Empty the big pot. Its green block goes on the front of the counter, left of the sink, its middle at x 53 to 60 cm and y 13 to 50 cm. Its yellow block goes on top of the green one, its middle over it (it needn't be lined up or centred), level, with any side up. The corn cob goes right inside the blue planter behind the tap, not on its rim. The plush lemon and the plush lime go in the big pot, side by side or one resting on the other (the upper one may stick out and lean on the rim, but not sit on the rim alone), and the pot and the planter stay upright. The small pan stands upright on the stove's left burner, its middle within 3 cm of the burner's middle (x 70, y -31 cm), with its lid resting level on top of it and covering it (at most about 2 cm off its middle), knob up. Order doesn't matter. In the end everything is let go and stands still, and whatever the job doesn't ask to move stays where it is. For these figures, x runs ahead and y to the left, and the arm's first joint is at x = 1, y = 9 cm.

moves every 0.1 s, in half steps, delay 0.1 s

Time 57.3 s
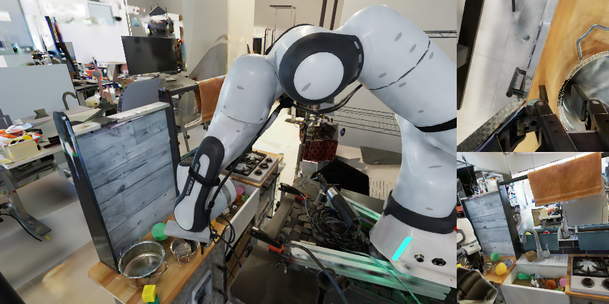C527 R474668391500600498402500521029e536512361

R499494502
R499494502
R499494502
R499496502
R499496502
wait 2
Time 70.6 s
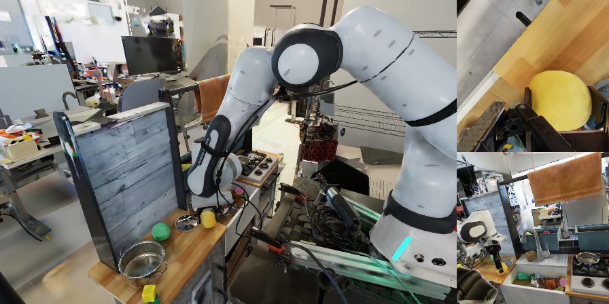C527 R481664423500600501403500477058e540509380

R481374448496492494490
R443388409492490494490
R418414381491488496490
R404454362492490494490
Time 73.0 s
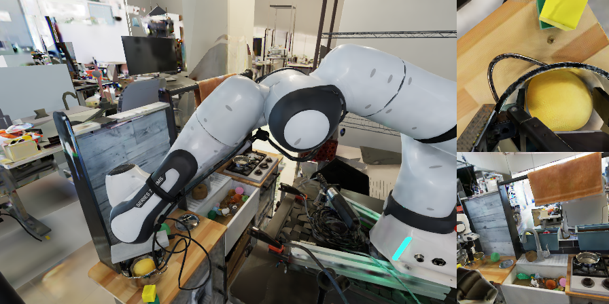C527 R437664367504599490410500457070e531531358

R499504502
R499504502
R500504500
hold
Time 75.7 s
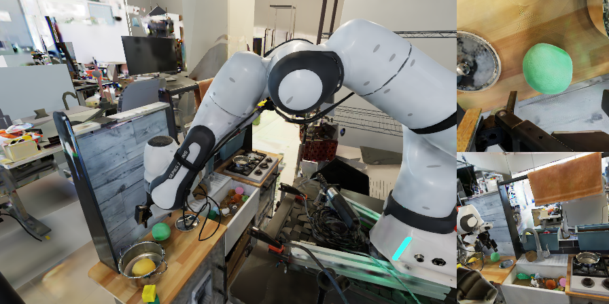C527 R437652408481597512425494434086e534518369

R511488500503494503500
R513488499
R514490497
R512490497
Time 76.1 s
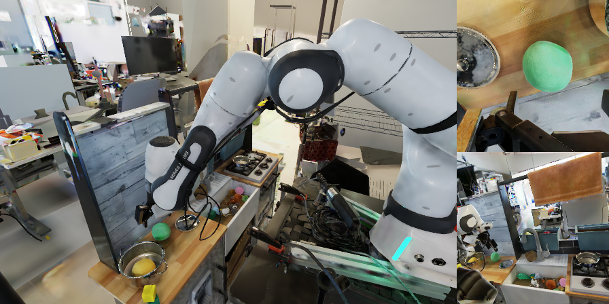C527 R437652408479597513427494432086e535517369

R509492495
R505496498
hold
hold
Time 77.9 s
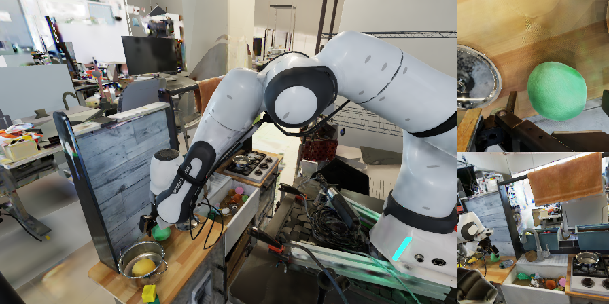C527 R439663408479597513427494432086e533525369

R492514503498500499460
R490500502498500499460
R492496503498500499460
R495498502498500499460
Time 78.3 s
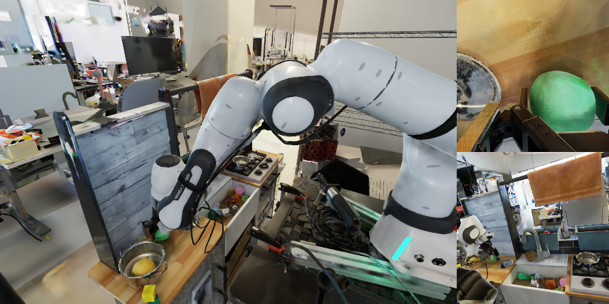C527 R439666408479597513427494432061e532528369

R497500503498500499460
R497500503499500497460
R497500503499500497460
R506472501500500496460
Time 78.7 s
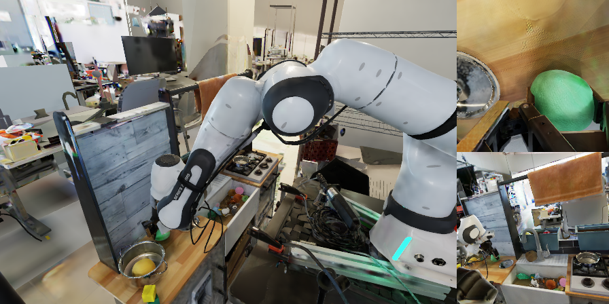C527 R438666408479597514427494432052e532528369

R515444500501500494490
R514404493502490490490
R516372483504480486490
R500370444506470481490
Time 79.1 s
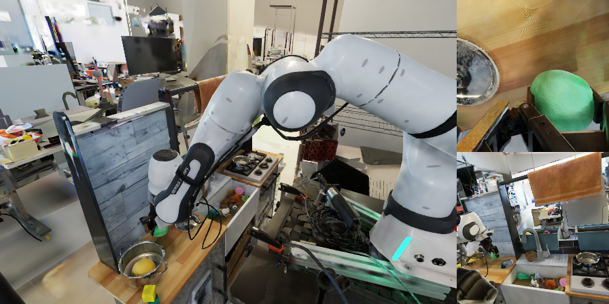C527 R437660409479597514429495430052e533525369

R486382409507464479490
R478430378509468480490
R472476360510472482490
R475518374509472484490
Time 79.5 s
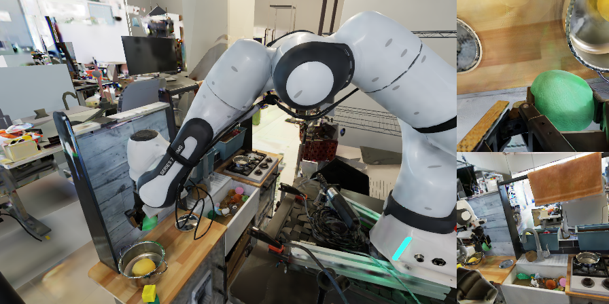C527 R432644395485598512441501419052e535515363

R477540395506472485490
R480562446505482493490
R479574482503492499490
R486570507
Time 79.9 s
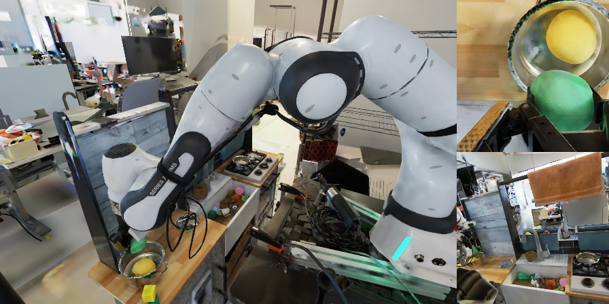C527 R429648378489599511452505413052e534518356

R487558514
R493534512
R497512507502500501490
R497502503502500501526
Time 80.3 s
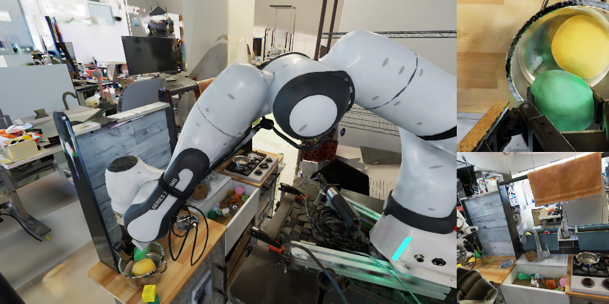C527 R430655379490599512452506413052e532524356

R495500502502498501526
R495500502502498501526
R497500503502498501519
R497500503502498501511
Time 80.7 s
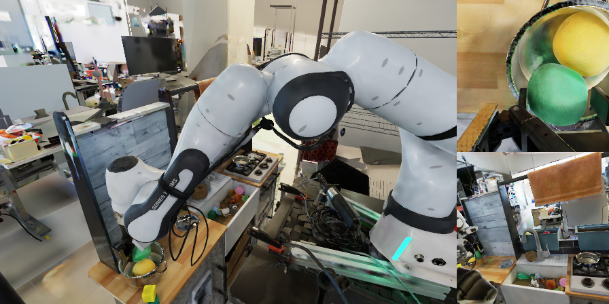C527 R430655379490599512452506413071e532525357

R497502501
hold
hold
hold
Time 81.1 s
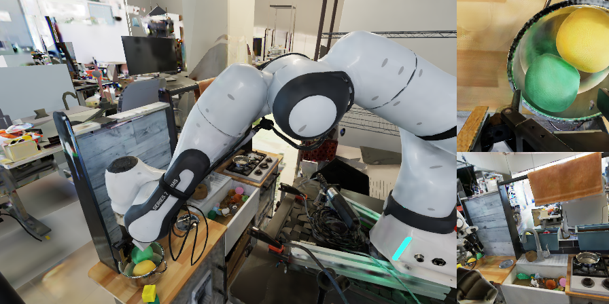C527 R430655379490599513453507412078e532525357

hold
hold
hold
hold
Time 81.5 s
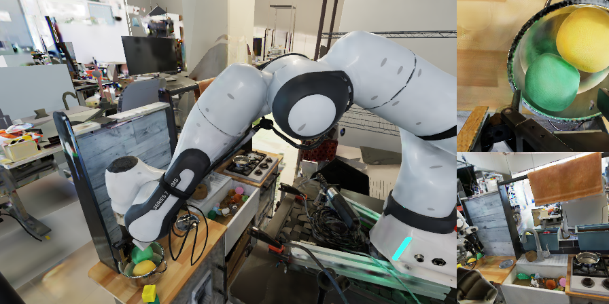C527 R430655379490599513453507412078e532525357

R506468501503502499500
R516436504503500497500
R530408528500506500460
R545388552496512505460
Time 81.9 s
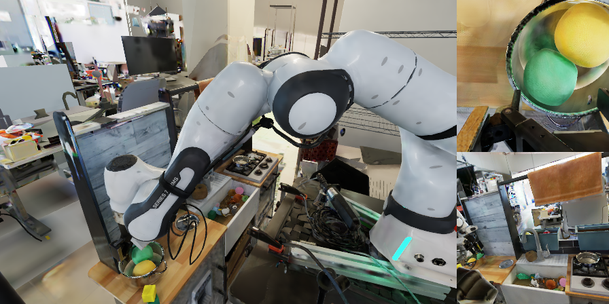C527 R429653380489599513453506412077e533523358

R581404591496516505461
R610428620494518504470
R630466633495518502479
R636492629492518503488
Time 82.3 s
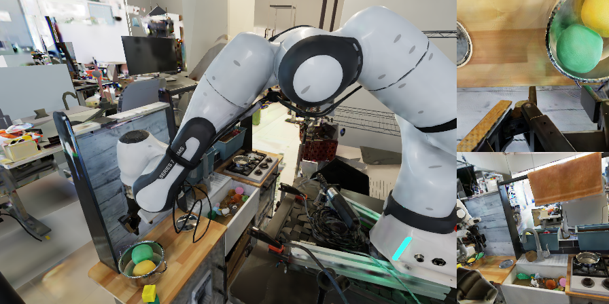C527 R433641394486598514446504416044e536512363

R628532619492516503500
R616562610491516505500
R595574593493514506500
R574580581493512506500
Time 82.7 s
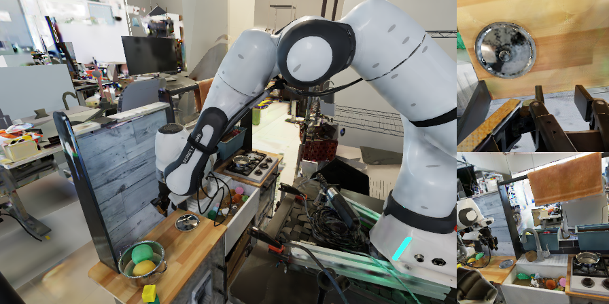C527 R449647416485598514437501422036e539508373

R556564558497508503500
R544548540500506500500
R527524518
R514508502
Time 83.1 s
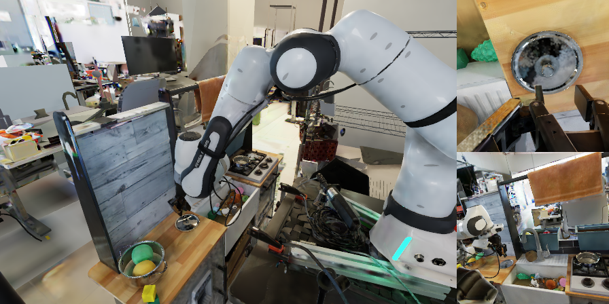C527 R458657427485598514433500426036e539512381

R507498499
R505496498
R505496498
R507496499
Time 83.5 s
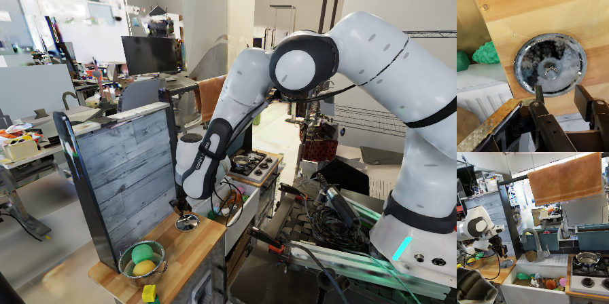C527 R458657427484598514433500426036e539513381

R507496499
R508496501
R508498501
R508498501
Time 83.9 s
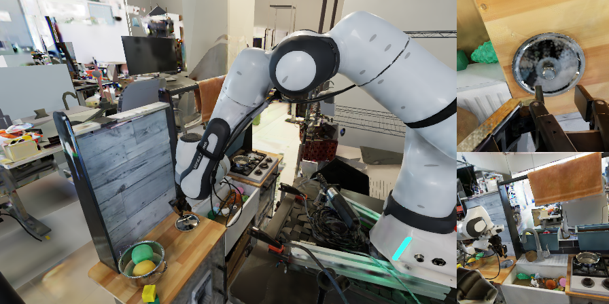C527 R458657426484598514433500426036e538513380

R509498499
R507498499
R505498498
R501496498
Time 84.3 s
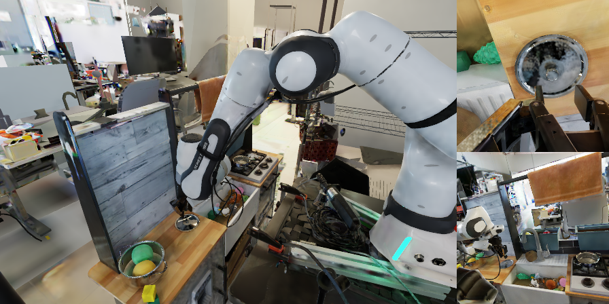C527 R459658427485598514433500426036e538513380

R501494498
R499494497
R501496498
hold
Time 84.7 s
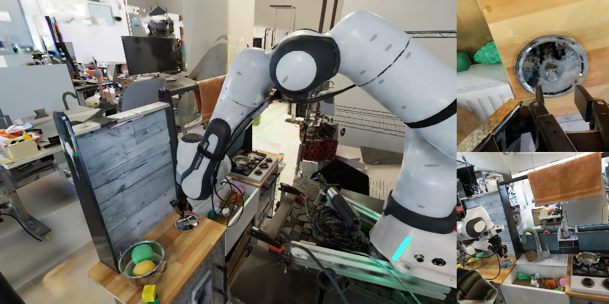C527 R459657427484598514433500426036e538513380

hold
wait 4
R490526502497500501500
R482554506496500505500
R482570506
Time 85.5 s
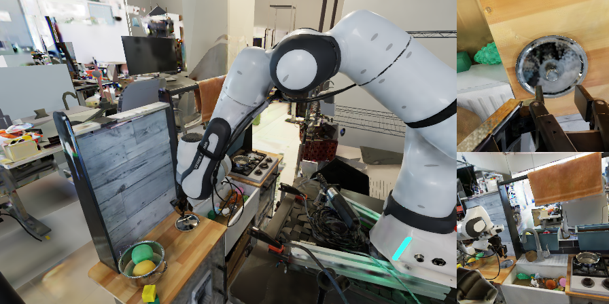C527 R460657426485598514433500426036e538513380

R481580509
R481574514
R479560513
R485538511501500503464
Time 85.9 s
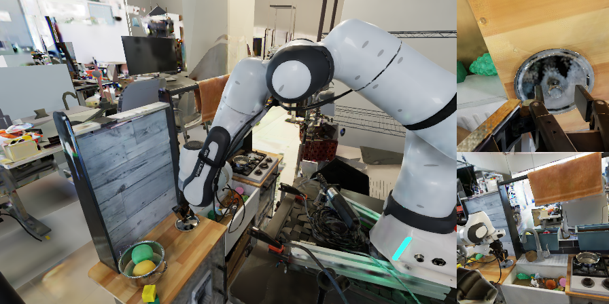C527 R461665426485598513433499426036e537518382

R490520509503500499464
R488512508502500501467
R488510508502500501476
R488510508502500501485
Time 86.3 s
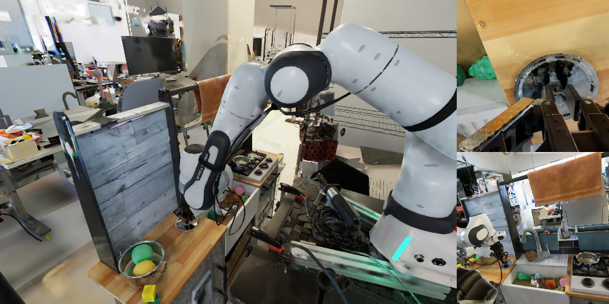C527 R461667426485598513433499426016e537520382

R488510508502500501485
R488510508502500501485
R488510508
R499480506503500497490
R511450505504498495490
R532414503
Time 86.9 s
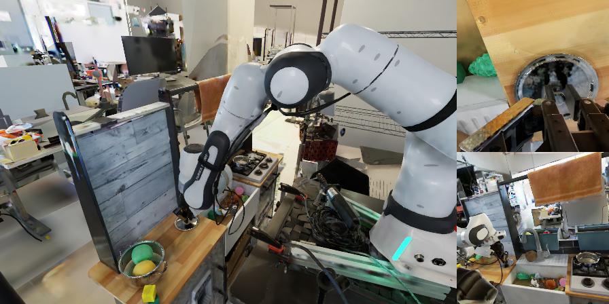C527 R460666427485598514433500425016e537519381

R551382498501500498490
R585374519496500498490
R611376541493500501490
R629402574491500501490
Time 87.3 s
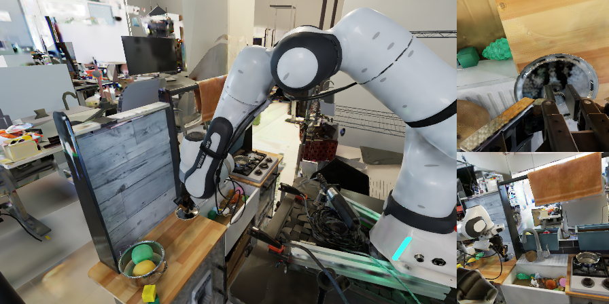C527 R463654430484597517434502425016e540510381

R636428599493500501490
R629454616493498501490
R616472621
R598492626
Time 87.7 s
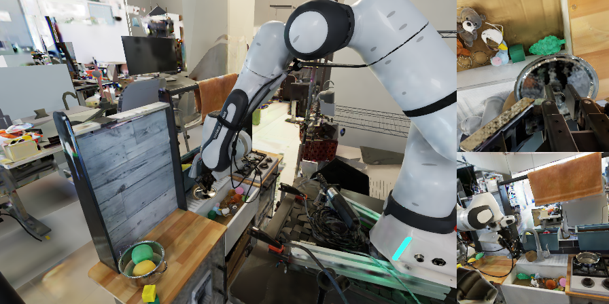C527 R481644449485598515433500426016e551499392

R583508631496496500490
R578508633
R571508639
R567508644
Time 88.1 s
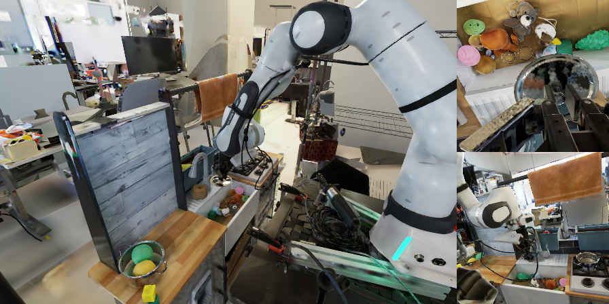C527 R496644470484598514432500426016e560499405

R566506647
R561506652
R555504656
R542504648
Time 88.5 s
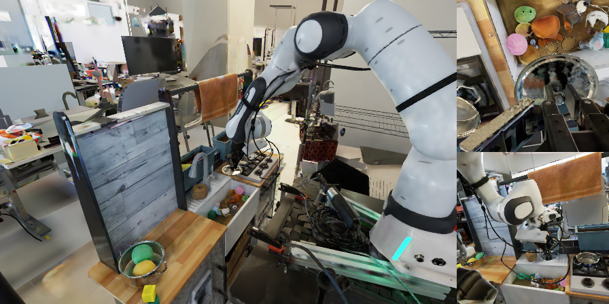C527 R509644492485598513432499426016e568503415

R529502641
R517500609500498500490
R507498581
R500500546
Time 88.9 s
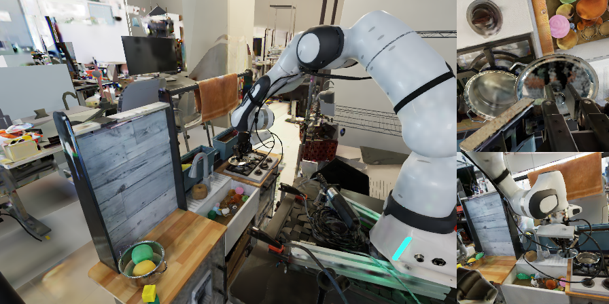C527 R516642512484598513432499426016e573509422

R496504524
R497504512
R499504508
R501504507
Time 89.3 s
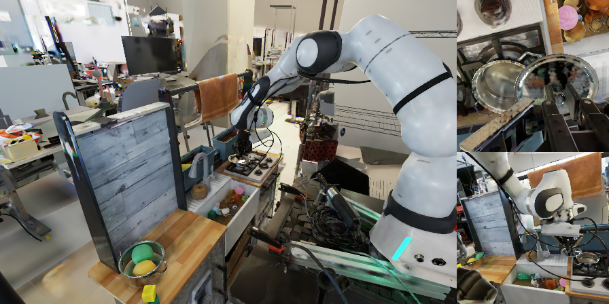C527 R515642515484598514432499427016e573512424

R502502505
R502502505
R502502505
hold
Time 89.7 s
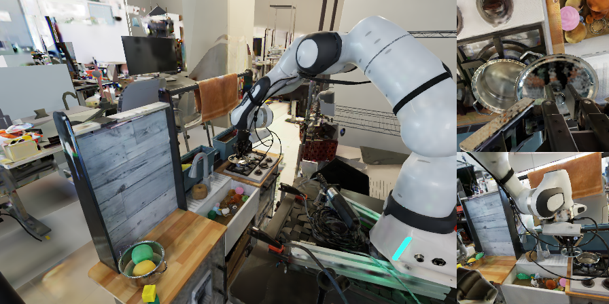C527 R515642516484598513434500425016e574513424

hold
hold
R497500497
hold
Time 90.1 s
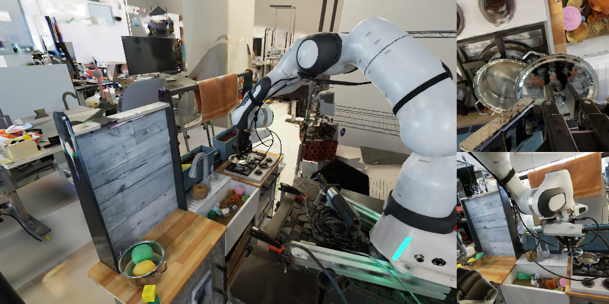C527 R515643516484598513434499425016e574513425

hold
hold
hold
R505508524
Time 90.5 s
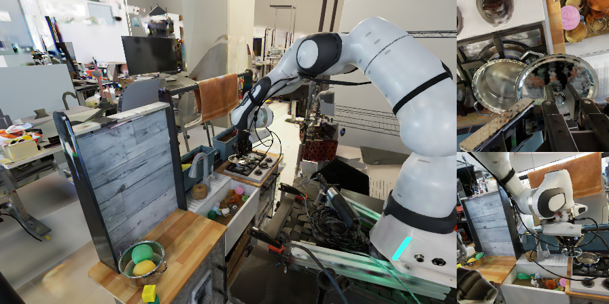C527 R515643516484598513433499426016e574514425

R509518550
R519526578500498500490
R528532599
R527538596
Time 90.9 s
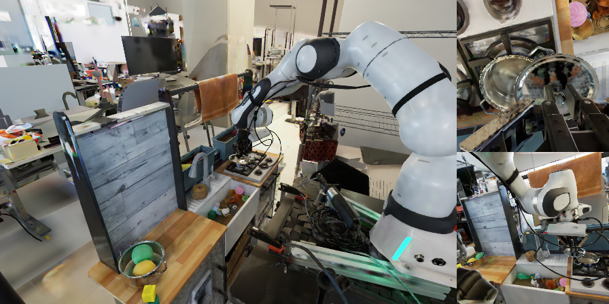C527 R517644521485598512432499426016e575518427

R519540588504494502490
R505544561506494502490
R494546539505494504490
R490538518504494502490
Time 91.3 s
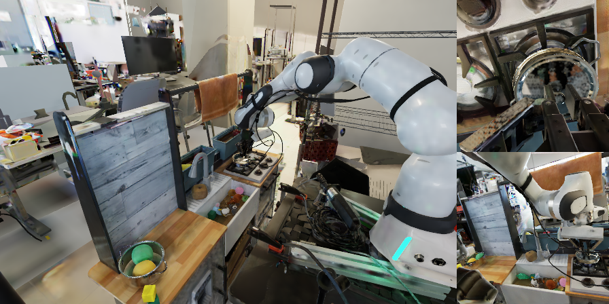C527 R521649532485598513432499427016e577528431

R492526503502496501490
R494512504
R496508500
R496508500
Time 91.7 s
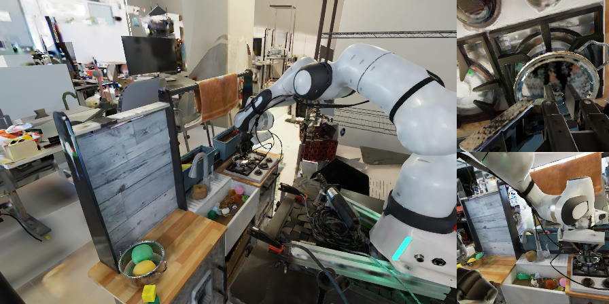C527 R521652533485598513431499427016e577532431

R496508500
R496508500
R496508500
R496508500
R496508500
R496508498
R498508499
R498508499
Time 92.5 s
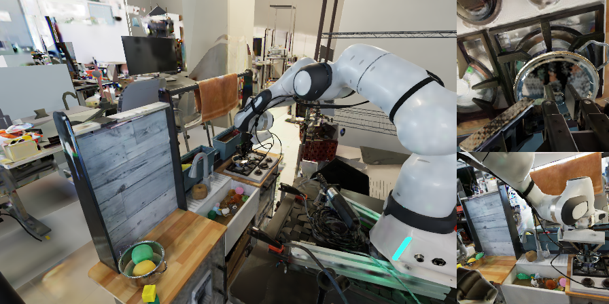C527 R520652533485598513433500426016e577533431

R499508497
R499508497
R499508497
R499508497500500500530
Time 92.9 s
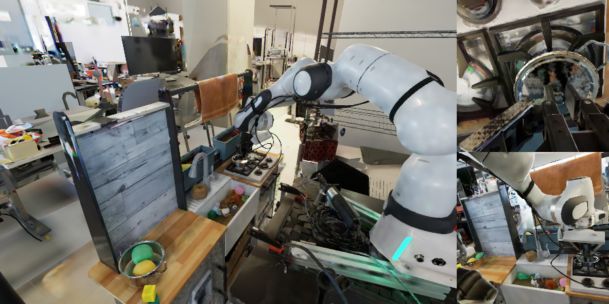C527 R520652533485598514433500426016e577533431

R499506497500500500530
R499506497500500500530
R499498502502500501521
R501490507502502501512
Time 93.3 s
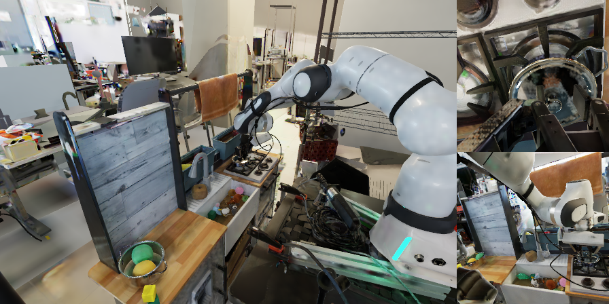C527 R520654532485598513433499426038e576534431

R503488508
R506460501
R509434489
R527408457498500504500
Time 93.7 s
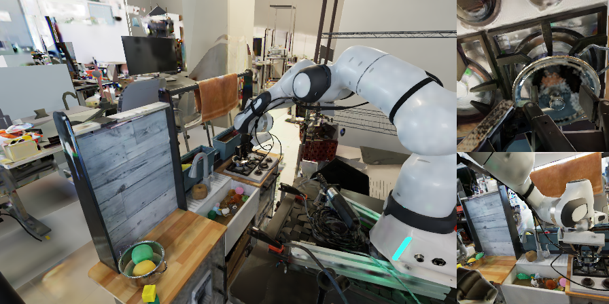C527 R520653533485598514433500426046e577533431

R547388424496498505500
R567388398494498504500
R579392379493498501500
R572416387493498497500
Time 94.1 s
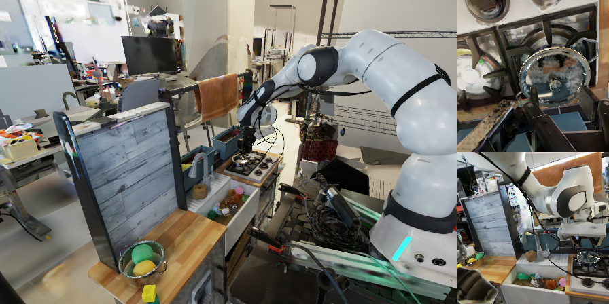C527 R524642531483597516433501426046e578520429

R558436399493498495500
R539458419495498496500
R526474439
R518484453
